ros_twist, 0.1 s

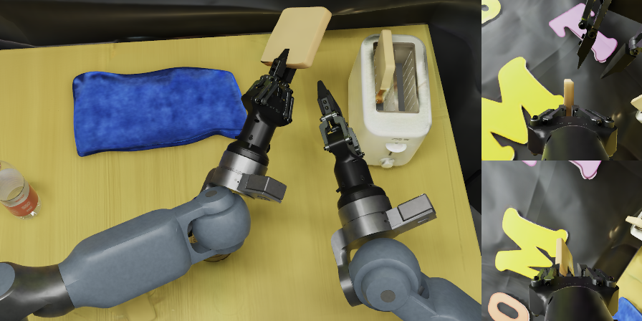R 553 -132 348, 99 16 -3, 4 -41 -91, 35. L 637 -89 335, 86 -44 24, -15 -68 -72, 10. Camera 116 29 1195, 37 -3 -93, -7 -100 0

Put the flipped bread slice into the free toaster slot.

right_twist: {linear: {x: -0.005, y: 0.008, z: 0.007}, angular: {x: 0.00, y: 0.00, z: 0.00}}
right_gripper: {position: 0.036}
left_twist: {linear: {x: 0.000, y: 0.003, z: -0.001}, angular: {x: 1.02, y: -0.57, z: 0.29}}
left_gripper: {position: 0.008}
